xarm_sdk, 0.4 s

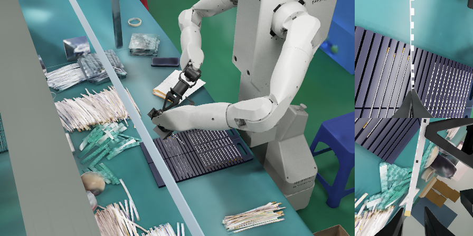R 511 -23 168, 79 30 -53, 30 58 76, 23. L 530 75 119, -35 -42 -84, -86 -22 47, 1. Camera 1083 1425 1556, -29 -67 -68, -92 40 0
right.set_servo_cartesian([511.2, -23.3, 167.9, 124.9, 21.7, 124.9])
right.set_gripper_position(217)
left.set_servo_cartesian([530.0, 74.5, 119.4, 150.7, -16.6, -66.7])
left.set_gripper_position(6)

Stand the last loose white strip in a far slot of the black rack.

right.set_servo_cartesian([483.0, -70.1, 168.8, 125.3, 22.2, 124.7])
right.set_gripper_position(222)
left.set_servo_cartesian([549.9, 107.6, 104.9, 155.9, -12.0, -75.9])
left.set_gripper_position(0)
